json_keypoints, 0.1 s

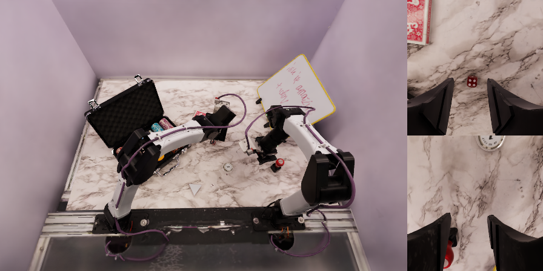R 230 -237 97, -18 44 -88, 93 37 0, 48. L 361 -70 77, 63 -19 -75, -28 -96 0, 43. Camera -135 12 889, 51 -3 -86, -2 -100 2
{"right": {"points": [251.6, -290.5, 202.1, 199.1, -249.8, 96.6, 261.8, -224.5, 96.8]}, "left": {"points": [285.3, -47.3, 167.5, 352.0, -99.8, 77.0, 369.7, -39.4, 76.9]}}

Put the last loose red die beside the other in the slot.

{"right": {"points": [251.6, -290.5, 202.1, 199.4, -249.7, 96.6, 261.5, -224.6, 96.8]}, "left": {"points": [283.3, -45.4, 157.5, 346.4, -99.2, 65.3, 366.1, -40.1, 65.4]}}
